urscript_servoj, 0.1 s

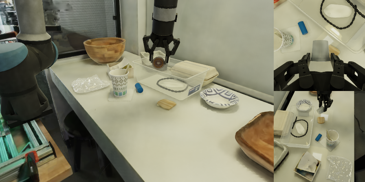R joints -228 -82 112 -115 -79 -86, 455 -236 198, 9 18 -98, 62 -78 -9, 45. Camera -58 -685 406, 59 67 -46, 74 -67 -2
servoj([-3.9816, -1.4347, 1.9479, -2.0071, -1.3802, -1.5045])
rq_move(120)

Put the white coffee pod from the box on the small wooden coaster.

servoj([-4.0656, -1.3280, 1.9488, -2.0976, -1.3496, -1.5936])
rq_move(239)
